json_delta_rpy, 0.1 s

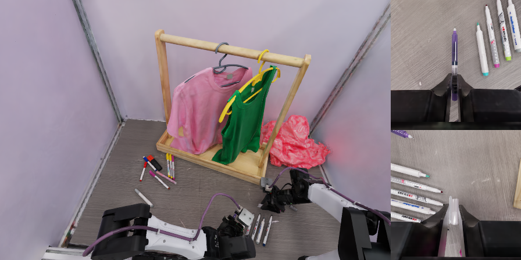R 250 -211 52, 11 74 -67, 99 -17 -2, 14. L 138 -54 67, 70 -33 -63, -54 -82 -17, 9. Camera -104 59 864, 68 4 -73, 7 -100 1

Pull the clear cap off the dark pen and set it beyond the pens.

{"right": {"position": {"x": 0.5, "y": -6.1, "z": -4.2}, "rotation": {"roll": 0.1, "pitch": -0.5, "yaw": -4.1}, "grip": 0.00}, "left": {"position": {"x": 0.8, "y": -6.2, "z": -3.9}, "rotation": {"roll": -2.1, "pitch": 0.6, "yaw": 1.5}, "grip": 0.00}}
